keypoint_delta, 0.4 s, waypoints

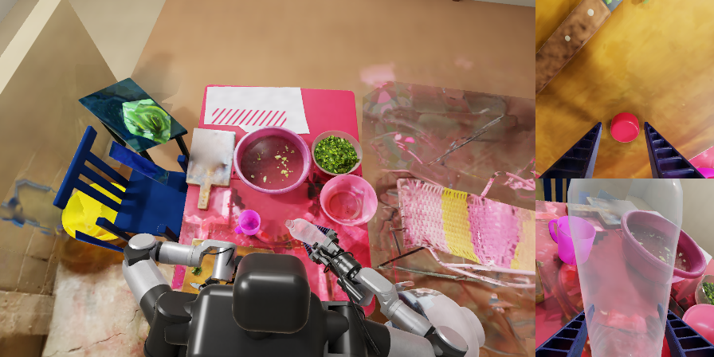R 180 1156 307, -59 37 72, 59 -40 70, 72. L -115 1290 184, 0 100 0, -57 0 82, 48. Camera 1331, 1 90 43, 100 -1 0

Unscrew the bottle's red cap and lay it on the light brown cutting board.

R484481506522498521467478481 L483458510517499509512500516
